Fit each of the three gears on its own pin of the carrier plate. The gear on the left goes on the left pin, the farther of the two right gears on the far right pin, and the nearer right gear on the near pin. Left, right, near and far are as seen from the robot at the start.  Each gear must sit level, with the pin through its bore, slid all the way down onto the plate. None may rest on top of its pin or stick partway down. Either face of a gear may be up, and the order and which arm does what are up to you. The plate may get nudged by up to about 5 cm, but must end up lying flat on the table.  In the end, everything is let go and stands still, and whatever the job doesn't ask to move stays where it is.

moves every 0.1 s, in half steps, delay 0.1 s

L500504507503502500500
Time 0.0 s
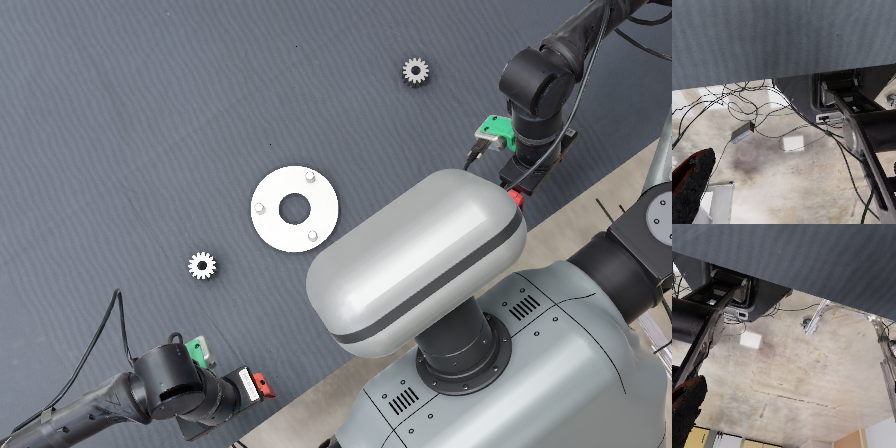C581 R572783309521592468563512576099 L468788233521596481587490548099

L501512526511504495500
L501524550520508492500
L497536574530510492500
L491544589539516493500
L484546599544520497500
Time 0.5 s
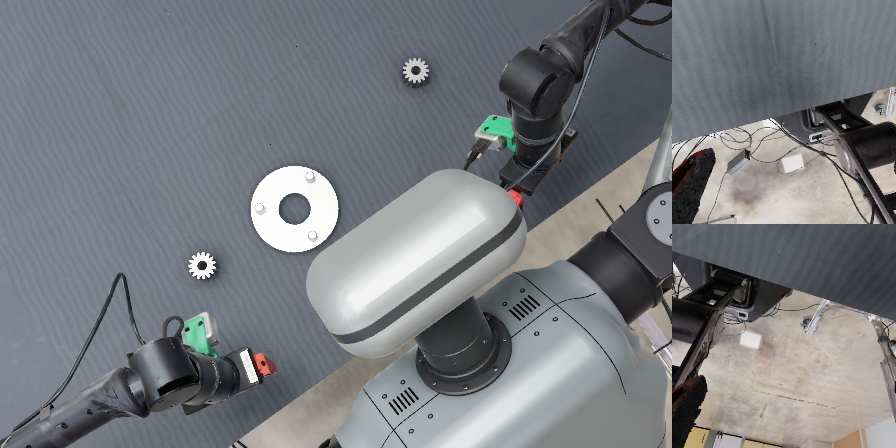C581 R572783309521592468563512576099 L468792245525597497590478537099

L473548604546522501500
L464550602549526508500
L454548595548530515500
L454544582545532520500
L453540570541530522500
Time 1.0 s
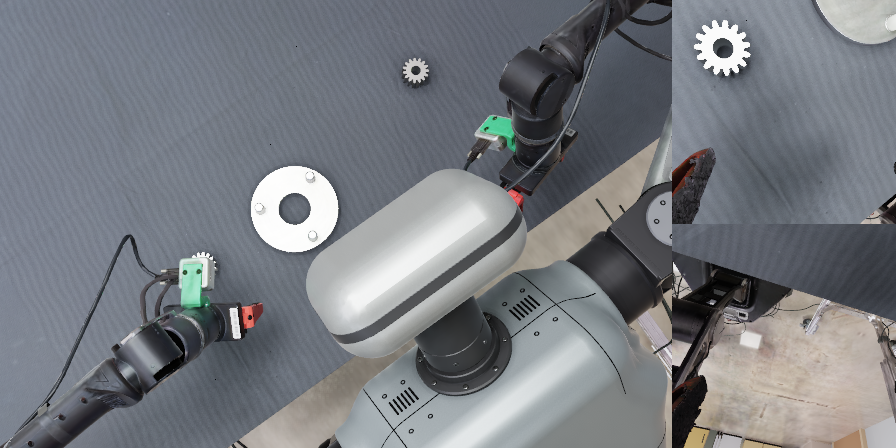C581 R572783309521592468563512576099 L460803272523591534597476498099

L456536555534526524500
L459532540528522522500
L471526526519518518500
L482518512509510511500
L492510504505504503500
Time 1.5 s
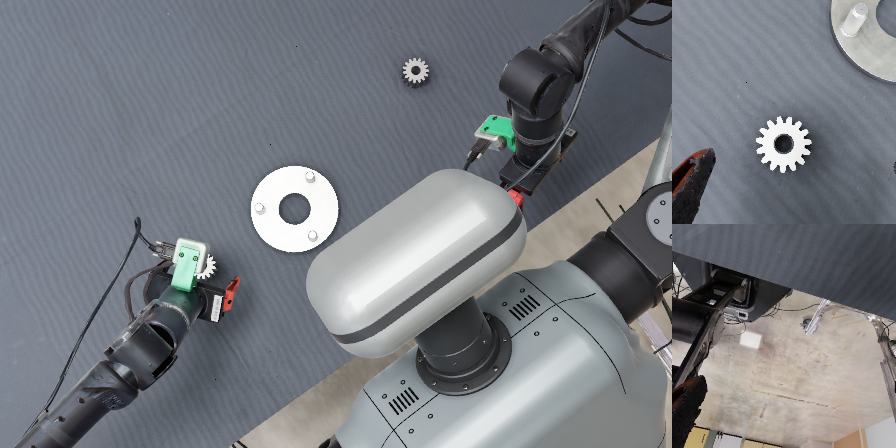C581 R572783309521592468563512576099 L451809284516583553596499473099

L497506500
L497506498
L497506498
L497506498
L497504498
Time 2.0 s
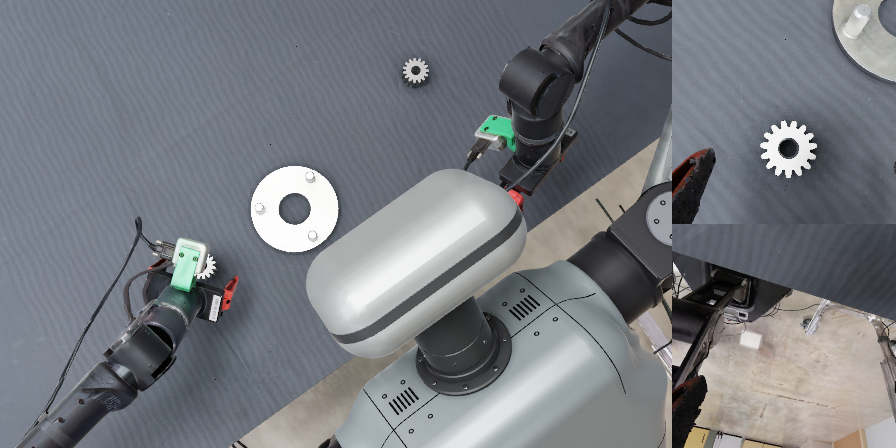C581 R572783309521592468563512576099 L451810284516582554596500471099

hold
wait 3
R493504503500500503500
R475512507497500510500
R452524515497498522500
R432536527497498532500
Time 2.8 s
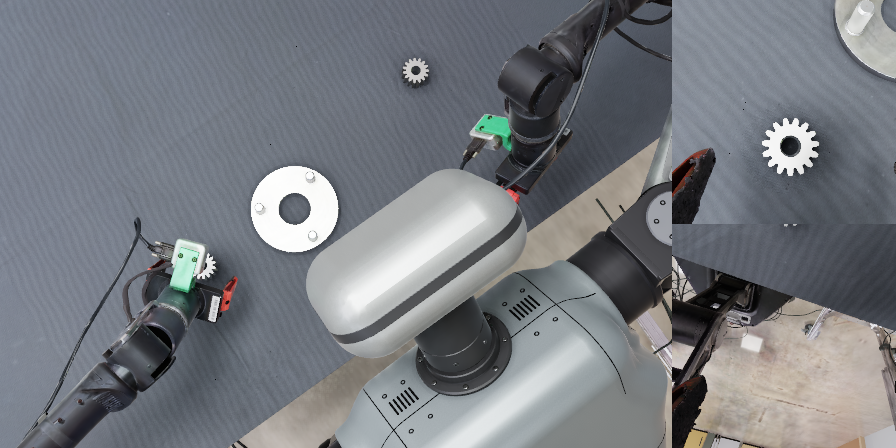C581 R568784310516593467561516577099 L450810284516582554596500472099

R418544543498498540500
R411550560505496545500
R412554575511492547500
R418556589518488547500
R430556602526486546500
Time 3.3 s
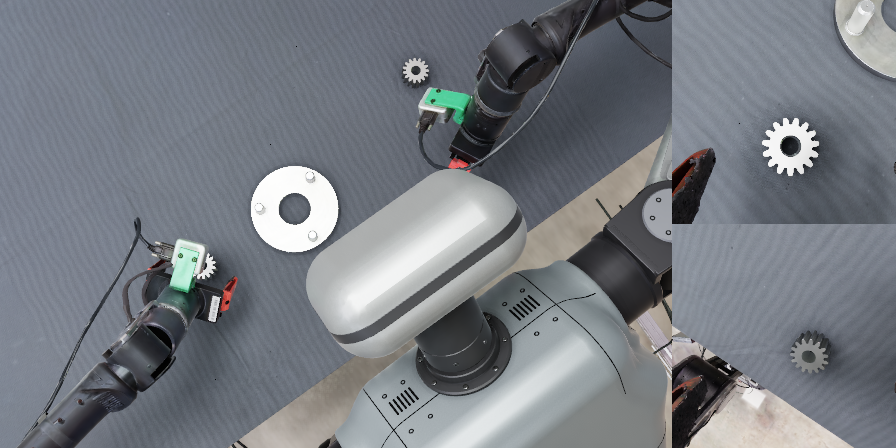C581 R545795324480594472542534584099 L450810284516582554596500472099

R445554608532484542500
R462552608536482535500
R477548601538480529500
R489540588535482523500
R500534573531484515500
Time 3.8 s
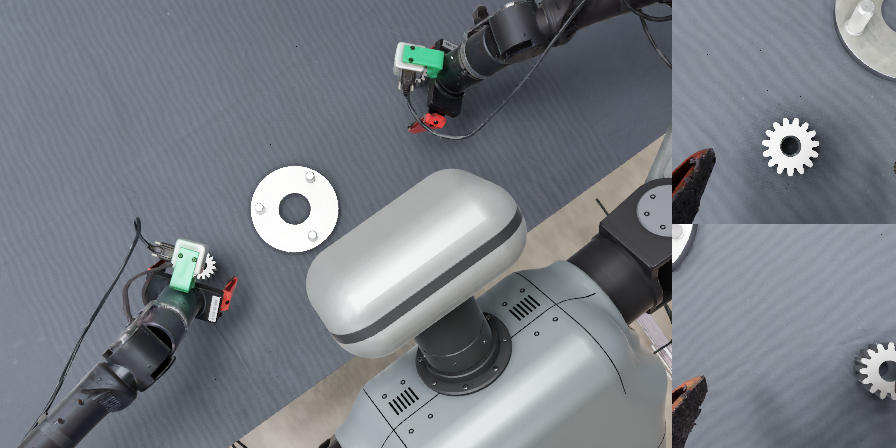C581 R530807353448585495512512599099 L450810284516582554596500472099

R505526555525488510500
R507518532514494505500
R506510512
R505504503
R503502502
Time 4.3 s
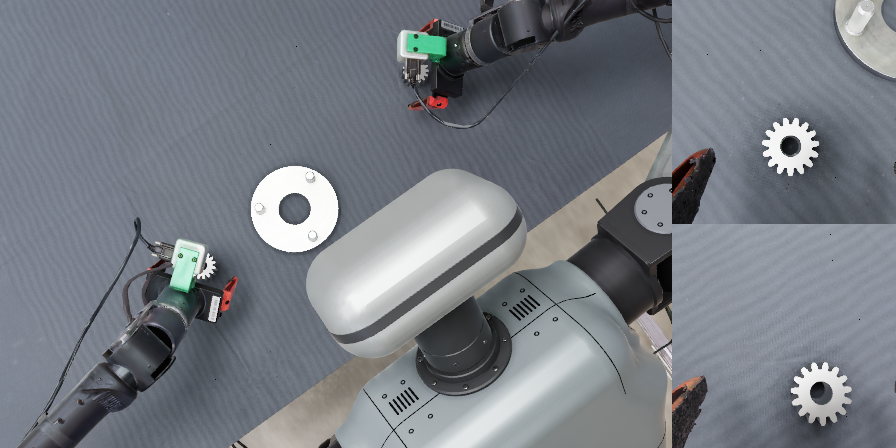C581 R531810360444583502505501600099 L450810284516582554596500472099

R503502502
R503502502
R503502502
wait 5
R499504509 L500504510
R498508520 L498508520
R496516519500500500488 L498516520500500500487
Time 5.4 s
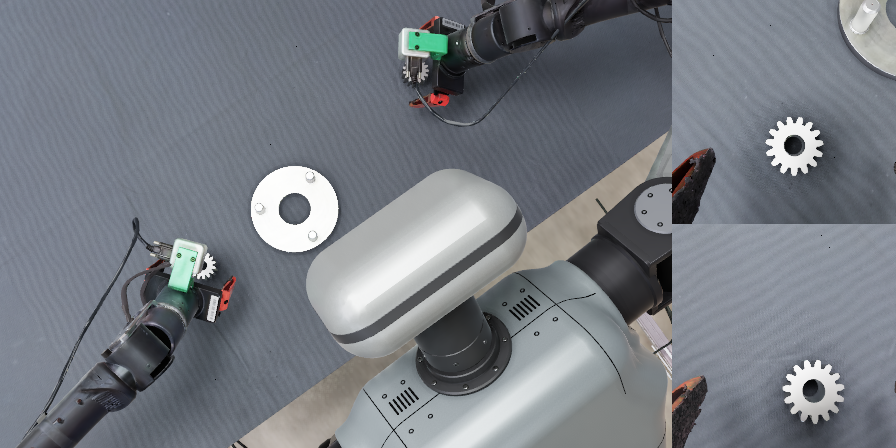C581 R531811362444583503505500600099 L449811285515583554596500472099

R495520514499500502488 L503522520500500500487
R495522504497498500493 L504524515500500500493
R496524499497500500478 L506526509500502500479
R495526494497500500479 L505528503501502498479
R496530492498500499488 L504530501500500497489
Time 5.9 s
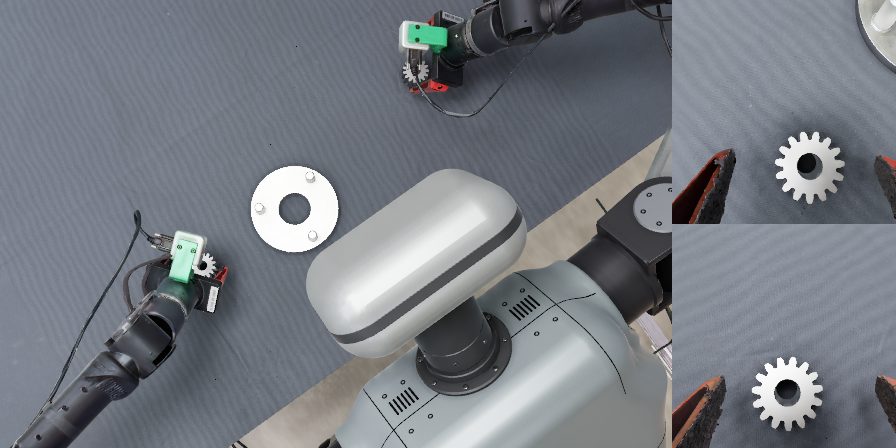C581 R532815366444583503506500600073 L448816288515583554596501472072

R495526494 L503526502
R495522494497498500491 L505522503500500500491
R495520494499498502492 L505522503500502500491
R497514493500500500460 L506514502500502500460
R496506492498500499460 L505504503500500500460
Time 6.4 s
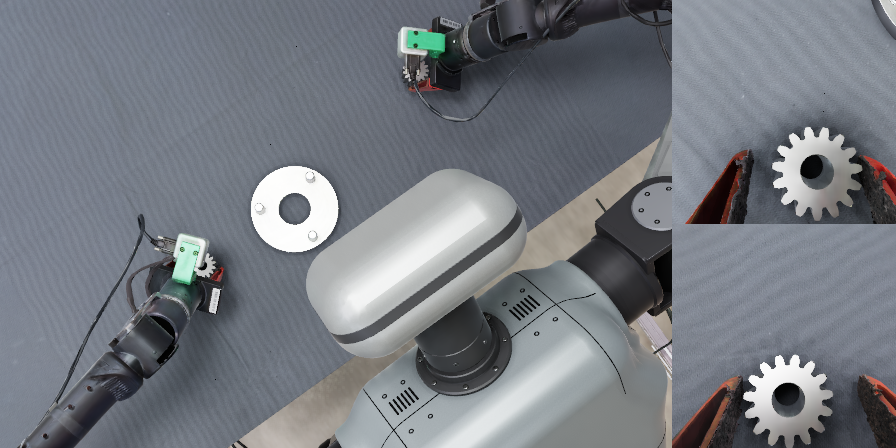C581 R532820365444583503505500600052 L448822288515583554596500472051

R495500497498500499460 L505500503500500500460
R493500495499500502460 L505500503500500500460
R493500495499500502460 L505498503500500500460
R496500495498500499460 L503498502500500500460
R496466495 L503466502
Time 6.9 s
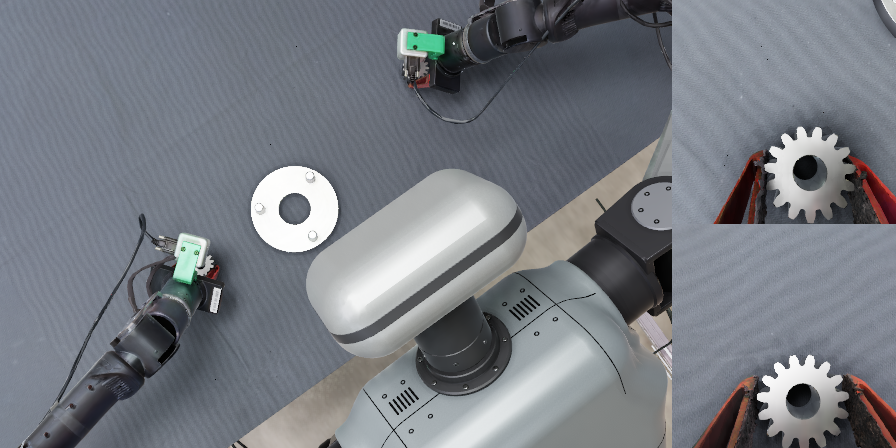C581 R531821365444583503506500600042 L448822288515583554596500473042

R495432497 L503432502
R472404480502484504490 L525402527504516498490
R455390470504472505490 L539398545504528501490
R462424481503482507490 L528436537504520501490
R476460500504494508490 L519470521504510498490
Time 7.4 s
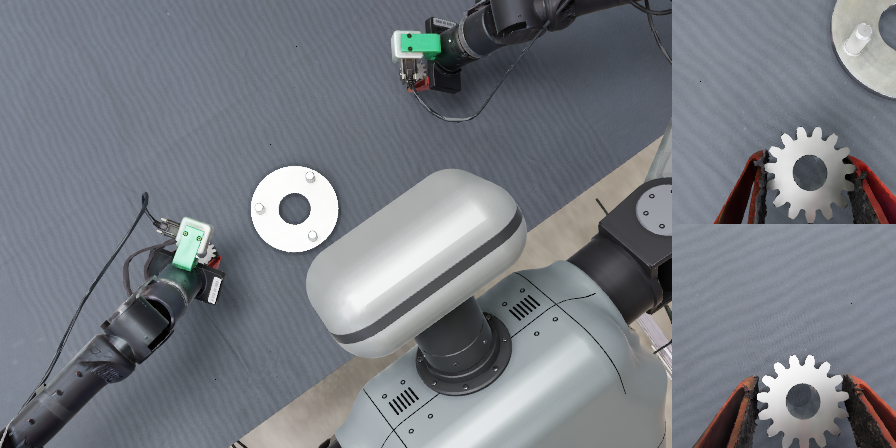C581 R528807359446584495495502600042 L452807292519584551593501463042

R492486504 L506494502
R494488501 L500494503
R494488501 L500494503
R494490501 L499494502
R496492502 L499494502
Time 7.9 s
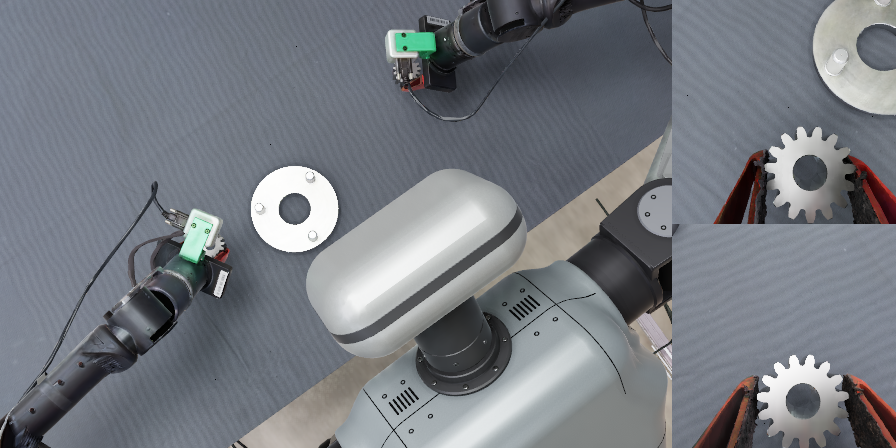C581 R526805359445583495493501600042 L455806293522583551592500460042

R499494502 L499496502
R499496502
hold
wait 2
L518508520500508500490
L559528562500526500490
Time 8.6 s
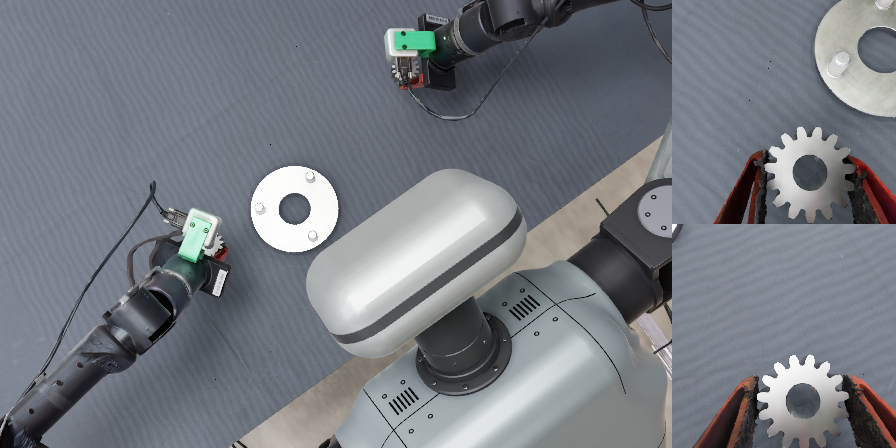C581 R526804359444583496493501600042 L454805293522583551592500460042

L600540598501540498490
L608532589502536497490
L571516545501518496490
L528506512
L496506499
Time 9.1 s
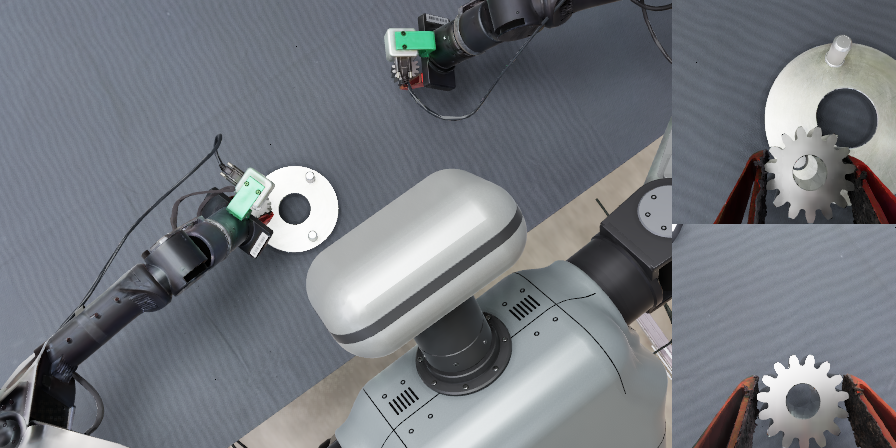C581 R526804359444583496493501600042 L471810309534582546580500440042

L496506499
L496506499
L498504499
hold
hold
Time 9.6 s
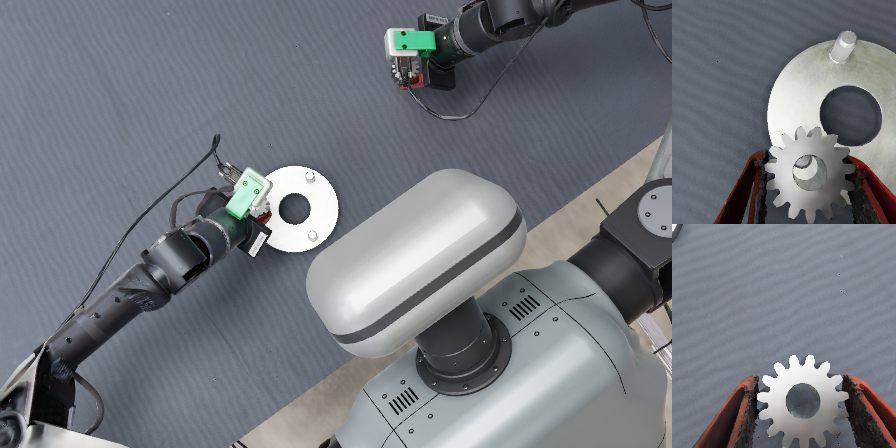C581 R526804359444583496493501600042 L471811309533582546580500441042

hold
L502504501
L503506502
L502506504
L502504504
L505504503
L506504502
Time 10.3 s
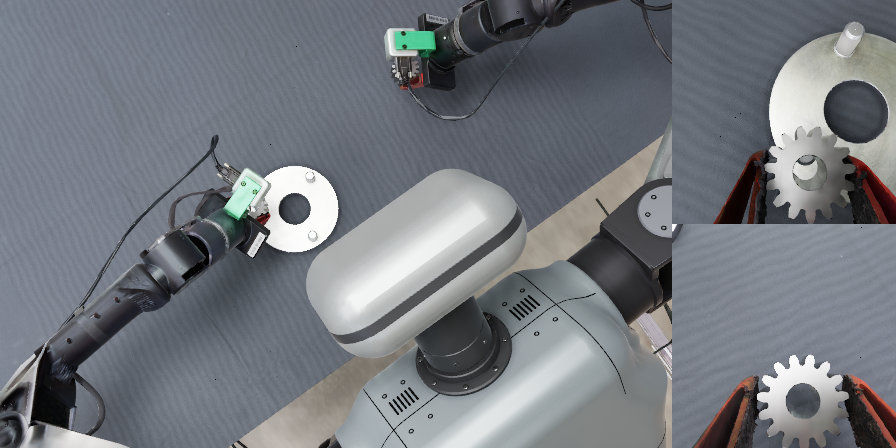C581 R526804359444583496493501600042 L470813308533583545581500441042

L503504502
L502502504
L504502505
L504504505
L504504505
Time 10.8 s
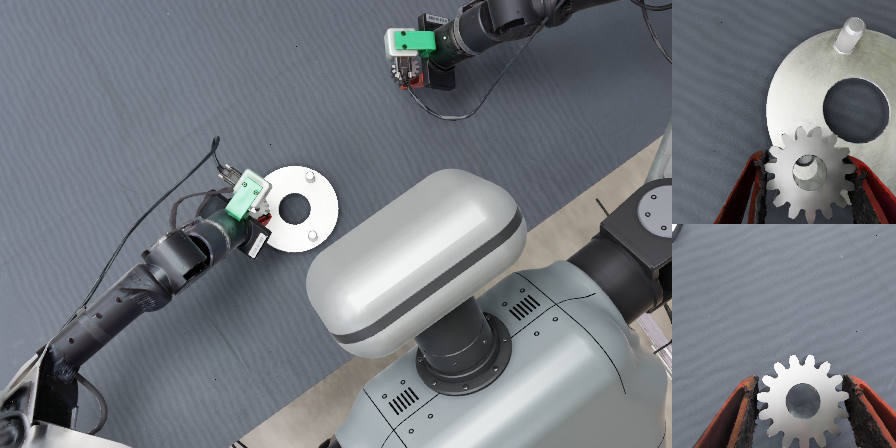C581 R526804359444583496493501600042 L470814308533583545581499441042

L503504502
L503504502
L503506502
L502506501
L503506500
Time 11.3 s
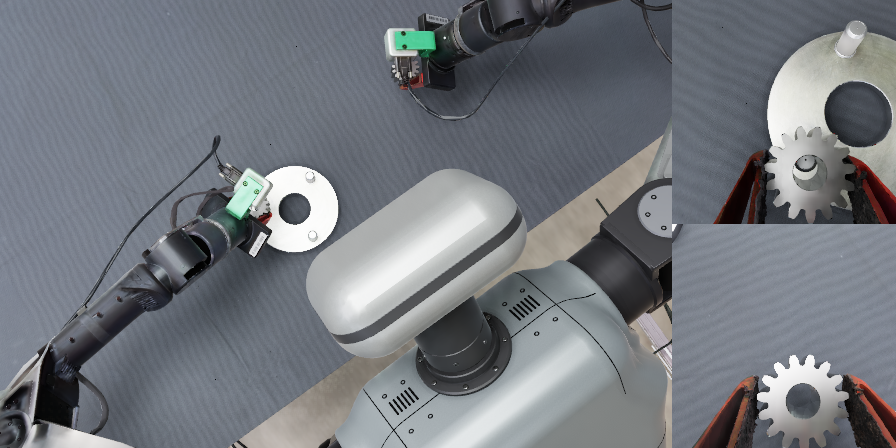C581 R526804359444583496493501600042 L470814309533583545581500441042

L501506498
L501506498
L501506498
L501506498
L501506498
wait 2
L499496502
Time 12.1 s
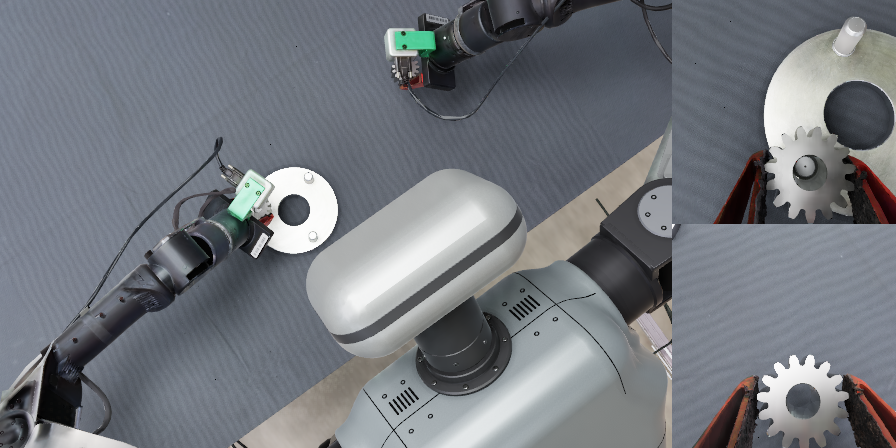C581 R526804359444583496493501600042 L471816309533583545581499441042

L499496504
L500496503
L500496503
L499496502
L499498502
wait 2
L500504500
L502510501
L503518500
L501524498
L501524498
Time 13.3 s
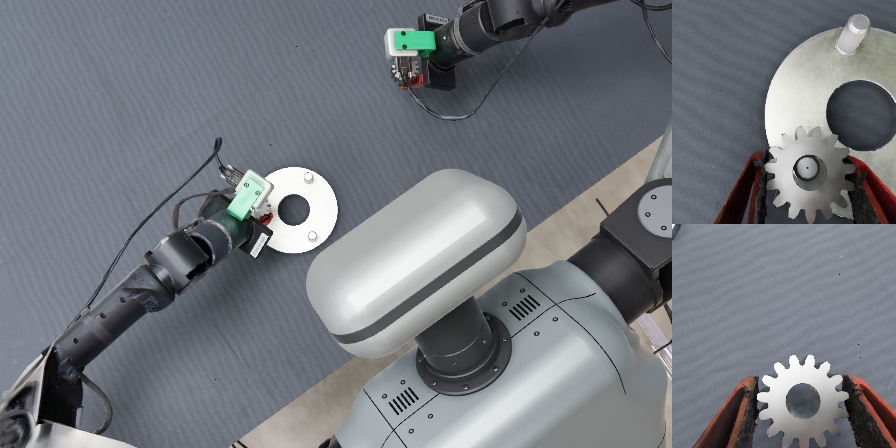C581 R526804359444583496493501600042 L471817309533583545581500441042

L501522498
L503516500
L503510500
L503506500500500500516
L504504498500500500516
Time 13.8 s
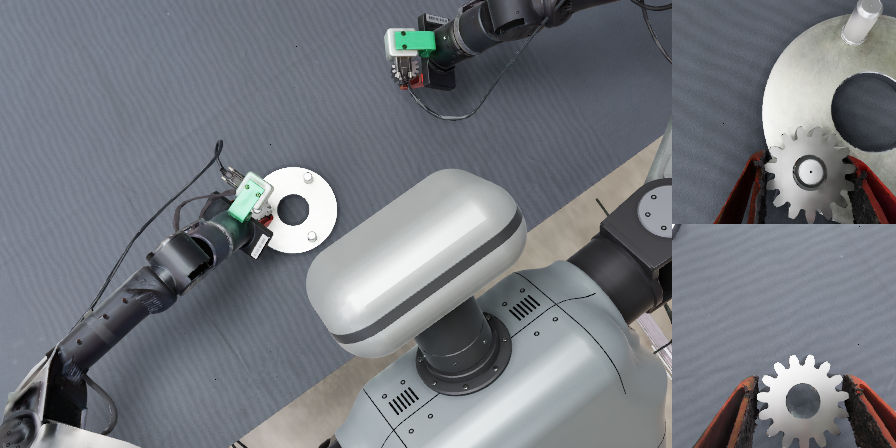C581 R526804359444583496493501600042 L470820309533583545581499441042

L504504498500500500514
L502504497
L502504497
L502504497
L502504497
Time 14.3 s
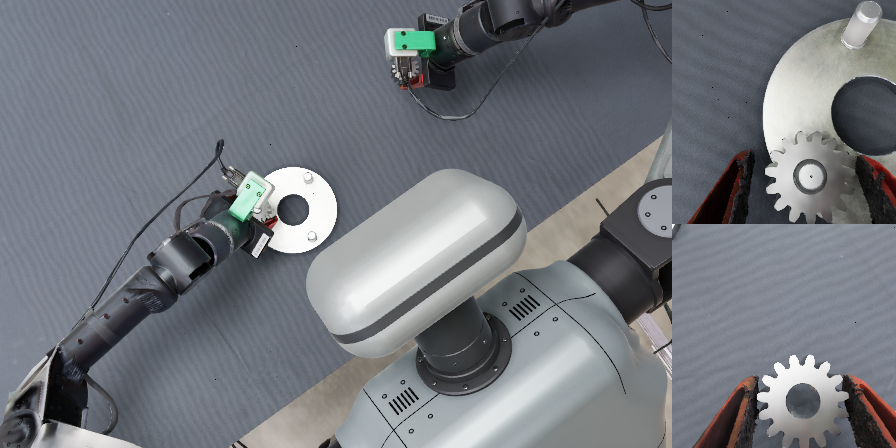C581 R526804359444583496493501600042 L471820309533582546581500441057

L498468499499500502512
L498432499500500500512
L481406482503502500507
L455408456
L431418434
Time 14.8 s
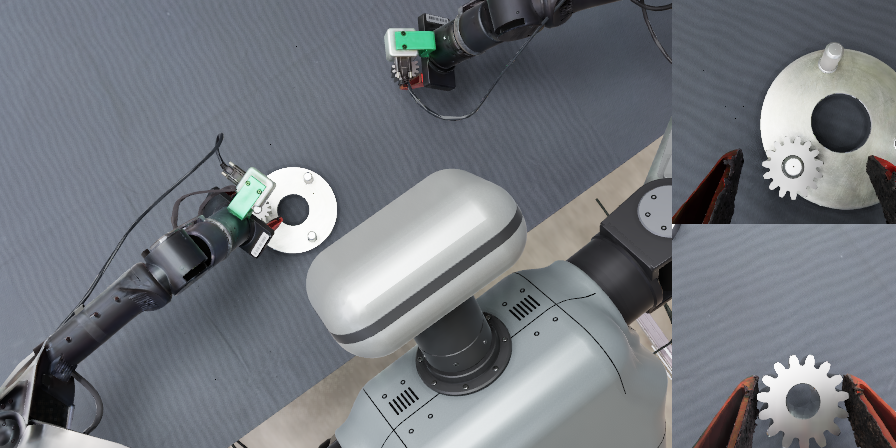C581 R526804359444583496493501600042 L470805306535582545580499440069

L424422427
L423426421
L424426424
L450456452
L476484483
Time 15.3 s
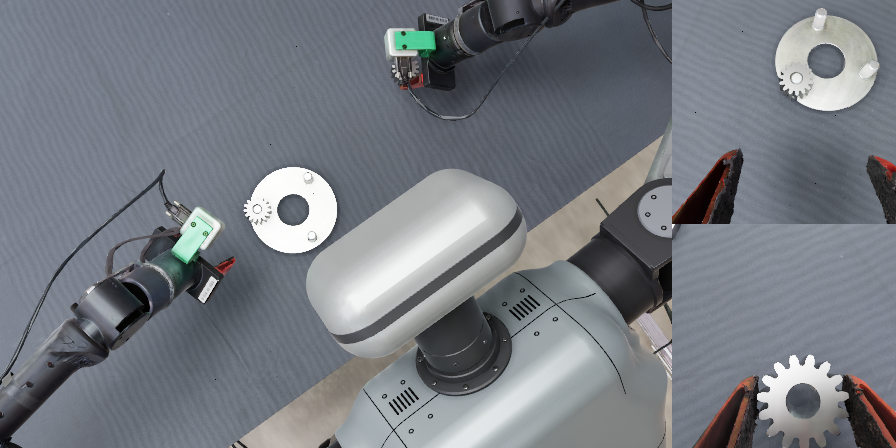C581 R526804359444583496493501600042 L455790290534583545580500440069

L500496497
L503496500
L503498500
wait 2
R491504491498498499490
R463514469500492497490
R427524434498484496490
R392530394497476498490
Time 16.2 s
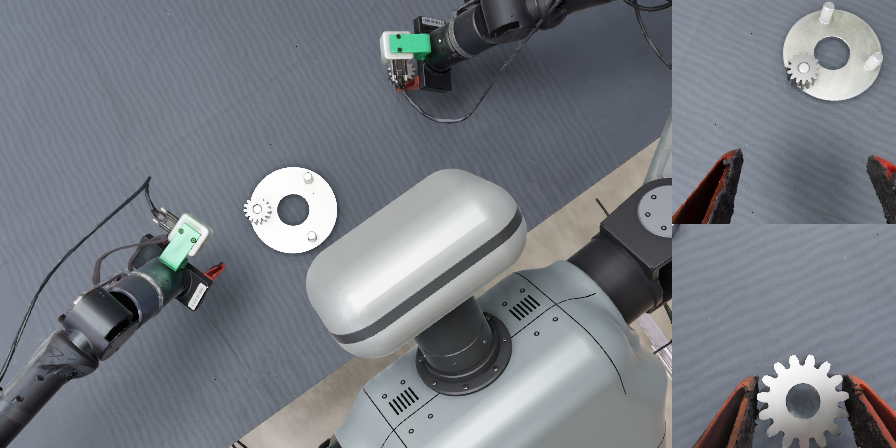C581 R523805357445584495492500600042 L453789289533583546581500441069

R374532366497474498490
R373524354497474500490
R384514352498474503490
R408506371498478506490
R440502408497486505490
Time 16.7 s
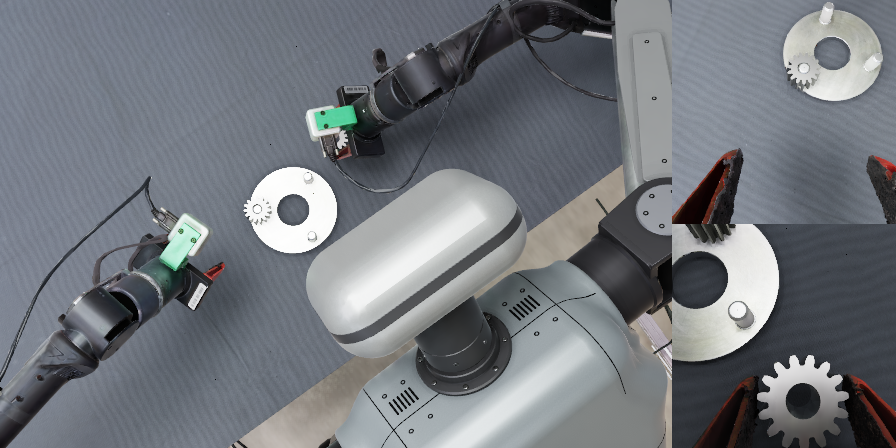C581 R497810330447584486475500597042 L453789289533583546581500441069

R473502451497492500490
R493504483
R501506496
R501506498
R501504498
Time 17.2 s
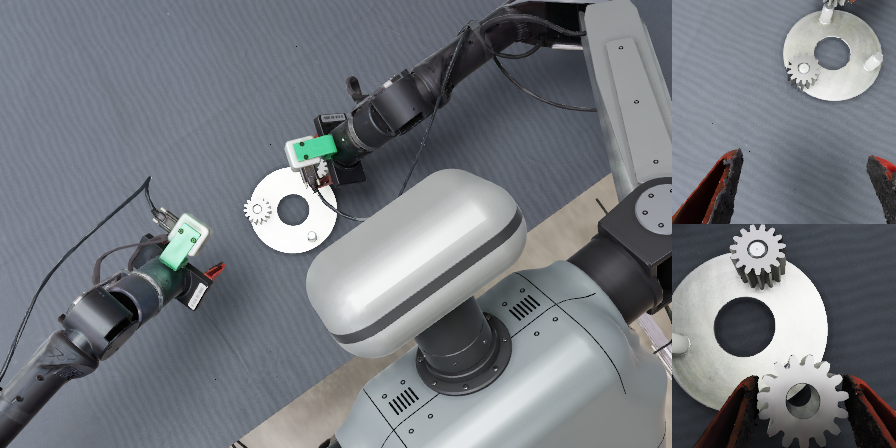C581 R492810322447583483471501596042 L453789289533583546581500441069

R501506498
R501504498
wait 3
R497502498
R494502498
R491502496
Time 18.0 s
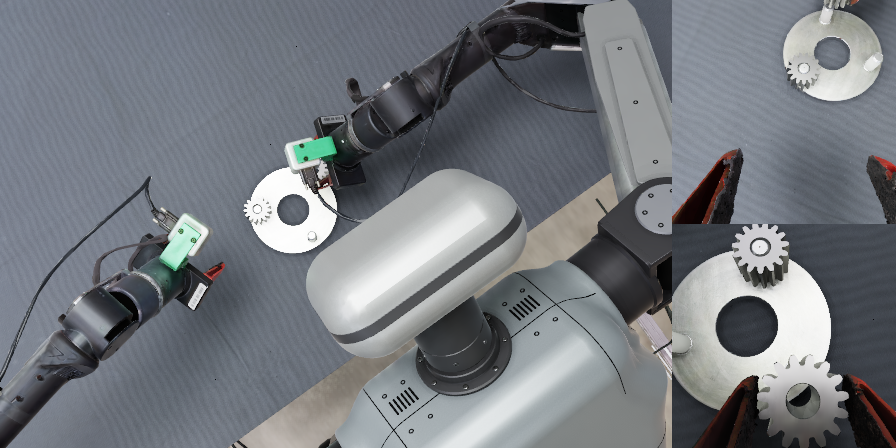C581 R491810321447583483470501596042 L453789289533583546581500441069

R491502496
R492502497
R494502498
R493500500
R493500500
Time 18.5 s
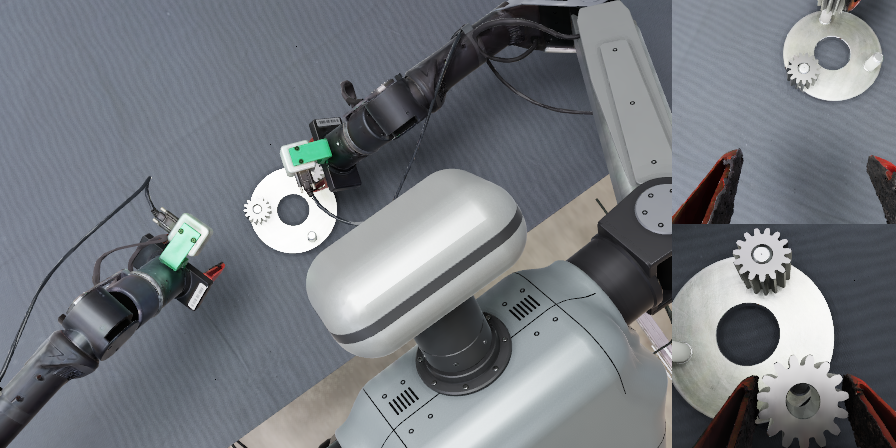C581 R490811320447583482470501595042 L453789289533583546581500441069

R494502501
R497504500
R499506502
R499506502
R497506500
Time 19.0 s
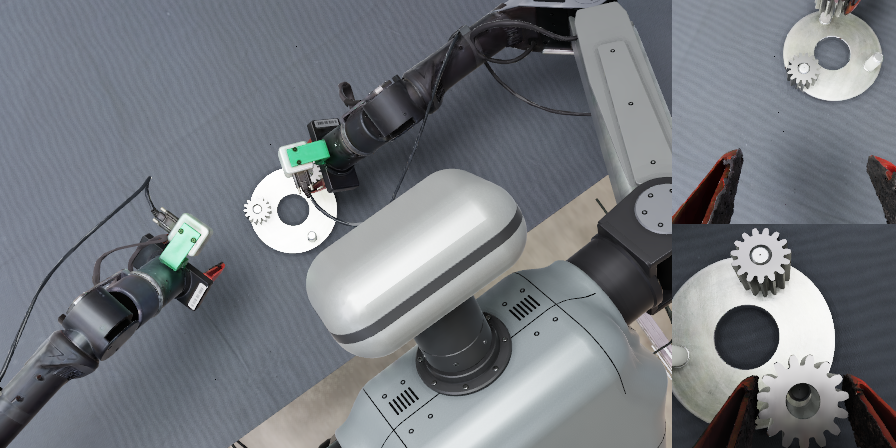C581 R489812320447583482471502596042 L453789289533583546581500441069

R497504500
R497504498
R496504499
R498504499
hold
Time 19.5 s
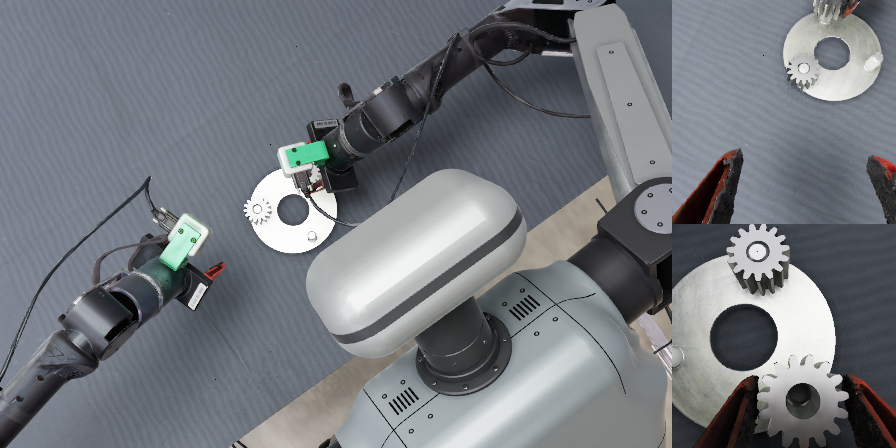C581 R489813320447583483471501596042 L453789289533583546581500441069

hold
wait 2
R497506500
R497514500
R500520500
R500522497
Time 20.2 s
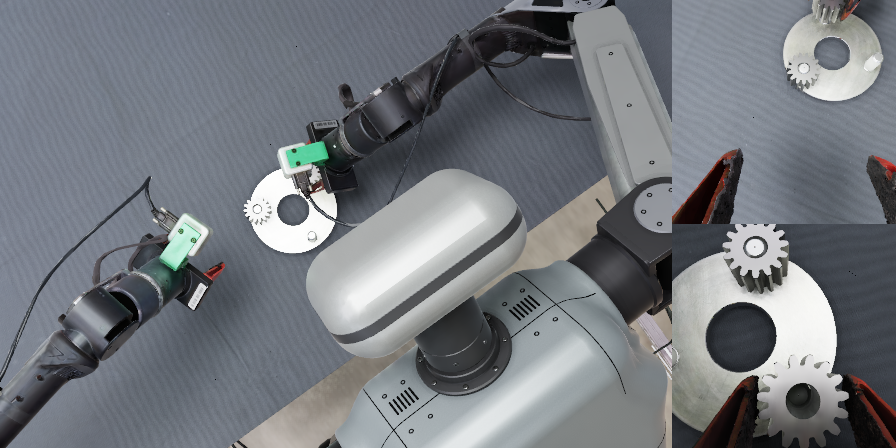C581 R489815320447583483471501596042 L453789289533583546581500441069

R498520499
R498516499
R498510499
R498506499
R498502499500500500516
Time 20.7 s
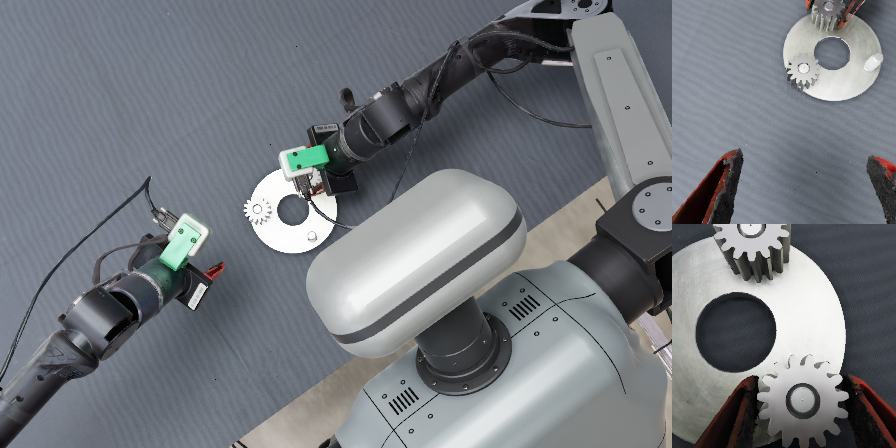C581 R489819320447583483471501596042 L453789289533583546581500441069

R500502500500500500516
R500502500500500500514
R500502503
R500502503
hold
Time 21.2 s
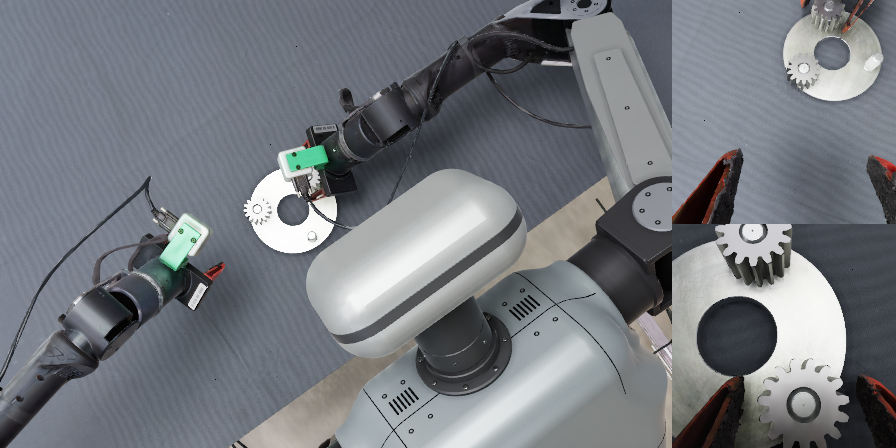C581 R488818320447583482470501595057 L453789289533583546581500441069

hold
R502466501500502500517
R502432501500502500517
R526406501502512501524
R556402508503526502517
R544440507505516503509
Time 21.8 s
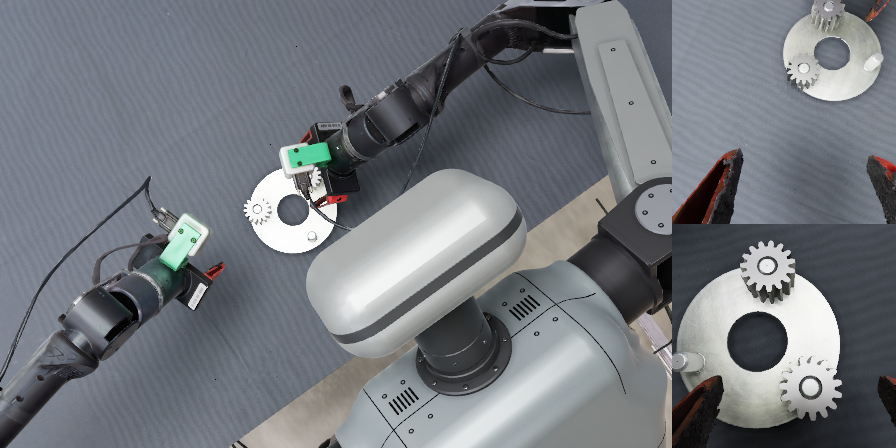C581 R491806318446583485478503597084 L453789289533583546581500441069

R519478511
R506498509
R502498504
R500498503
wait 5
R513504502
R546522508497502500500
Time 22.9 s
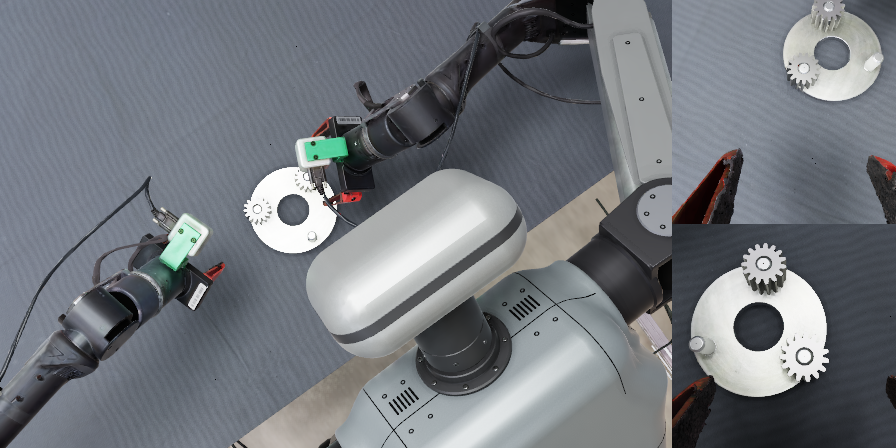C581 R496801320444582489482501598089 L453789289533583546581500441069

R591544510494506501500
R639564508493510500500
R676566500495510497500
R697558492496508492500
R698542481497506490500
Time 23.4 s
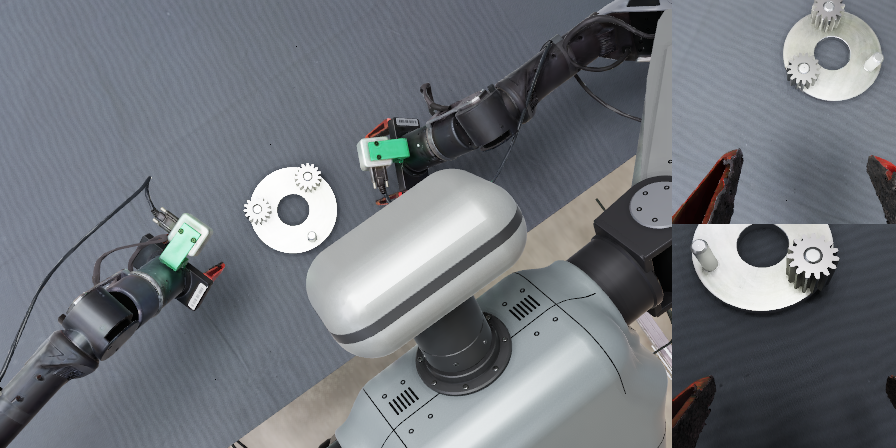C581 R520809321440580490484500599089 L453789289533583546581500441069

R679526475500504490500
R646512474501502488500
R598506479500502490500
R550504489497502493500
R517502493
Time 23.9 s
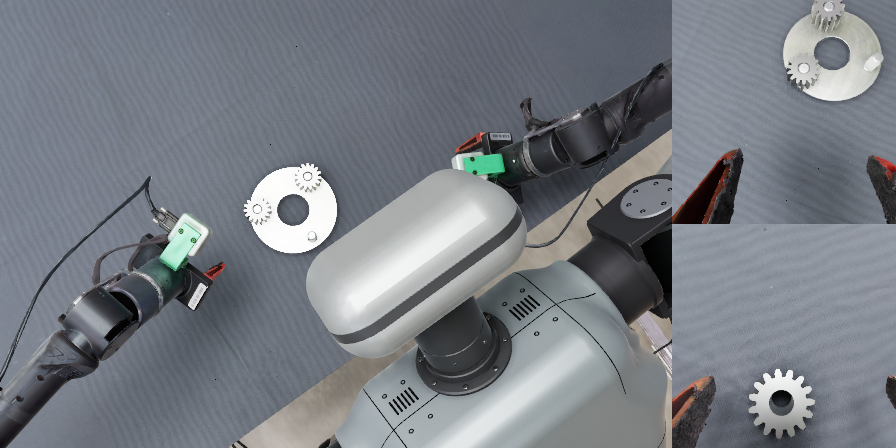C581 R551812317444583492486499599089 L453789289533583546581500441069

R505502493
R500500493
R500500493
R500500493
R500502493
R501502496
hold
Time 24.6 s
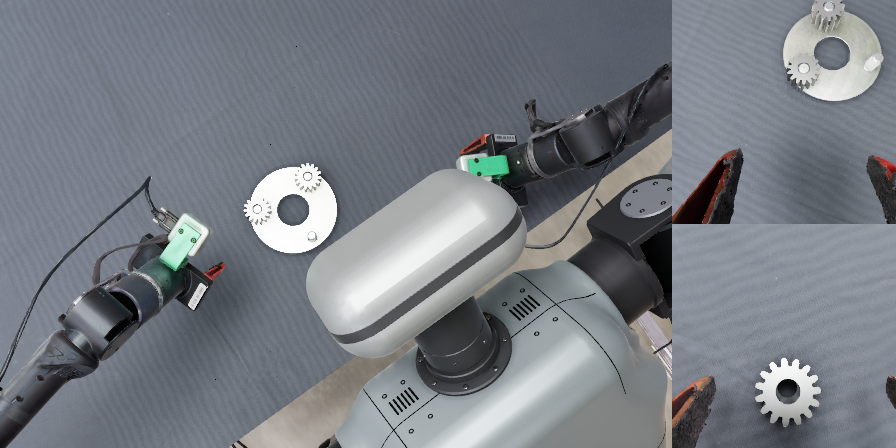C581 R552813316445583492486500599089 L453789289533583546581500441069

hold
hold
R498512496500500500489
R496522492500500500489
R496520492500500500494
R496522495500500500484
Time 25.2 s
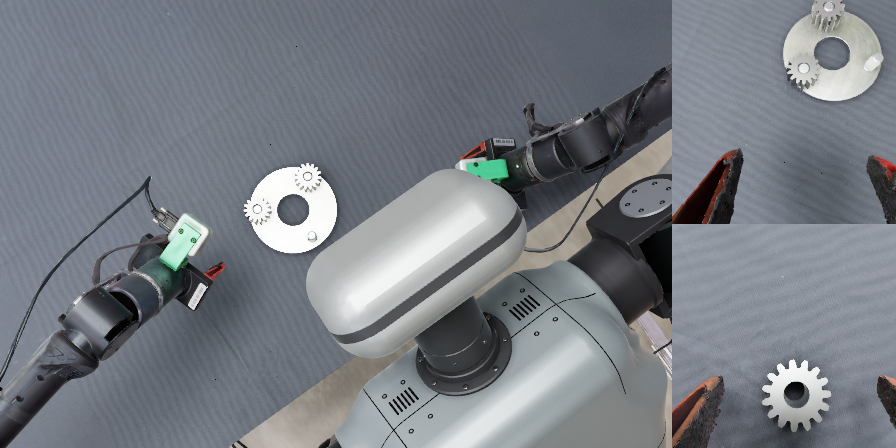C581 R552814315445583491485501599079 L453789289533583546581500441069

R498528499500500500485
R498528499500500500492
R498524499500500500492
R497520500500502500493
R499512502500502500460
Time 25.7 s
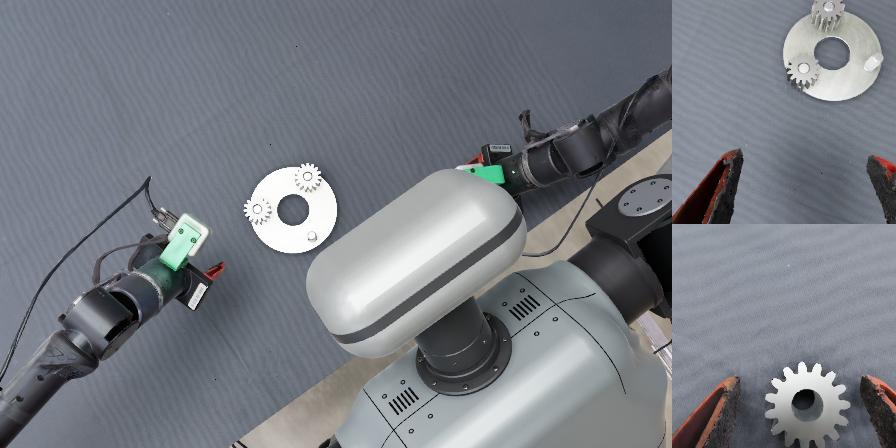C581 R551820314445583491485501599060 L453789289533583546581500441069

R499506502500500500460
R500504503500500500460
R500504503502500501460
R500504503503500500460
R500504503501500498460
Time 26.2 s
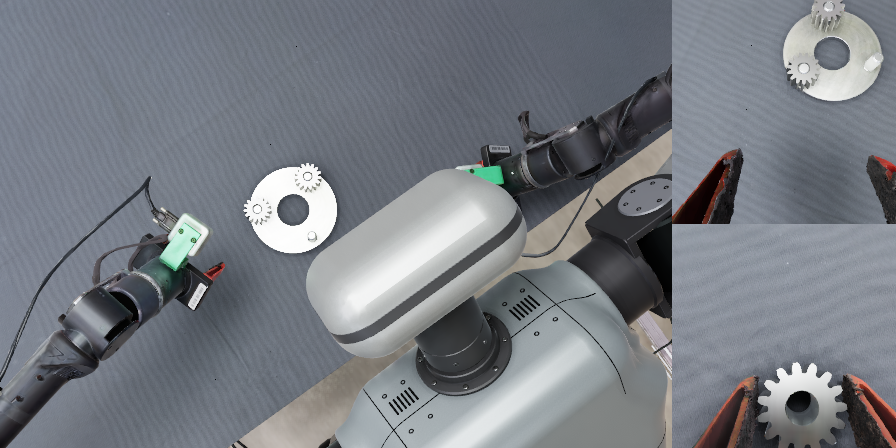C581 R551820314444582491485501599042 L453789289533583546581500441069

R499468502
R499434502
R466406496502486504490
R439398493504472505490
R408398491504466508490
